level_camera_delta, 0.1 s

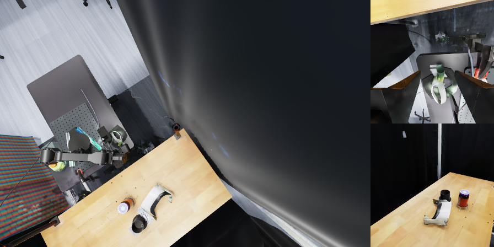R -438 1173 18, 5 98 19, -88 13 -46, 57. Camera 1264, 0 98 18, 100 0 0

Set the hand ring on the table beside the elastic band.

R485527527501490500499
